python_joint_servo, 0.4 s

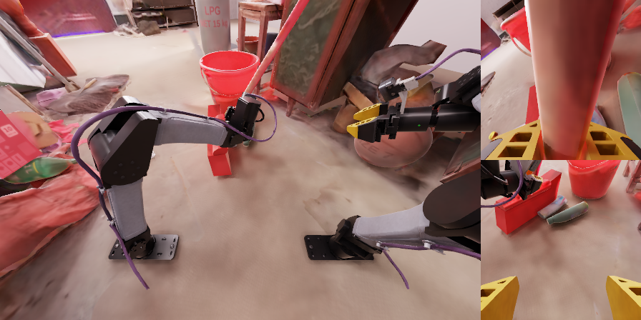R joints -35 79 82 -84 -61 -79, 274 -324 295, 56 68 -47, 77 -64 -1, 70. L joints -46 114 79 13 -55 12, 457 31 202, 96 19 -22, 6 -87 -49, 23. Camera -77 9 549, 63 -1 -78, 0 -100 1
right.servo_j([-0.607, 1.374, 1.427, -1.472, -1.071, -1.381])
right.gripper.move(0.070)
left.servo_j([-0.802, 1.985, 1.381, 0.218, -0.965, 0.207])
left.gripper.move(0.023)

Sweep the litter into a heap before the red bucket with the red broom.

left.servo_j([-0.688, 1.636, 1.249, 0.156, -0.802, 0.265])
left.gripper.move(0.000)
